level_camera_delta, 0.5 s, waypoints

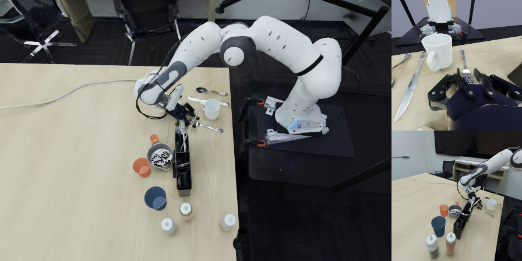R 1 962 596, 83 47 -29, -33 0 -94, 46. Camera 982, 0 87 49, 100 0 0

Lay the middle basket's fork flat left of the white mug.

R465440529507499520501
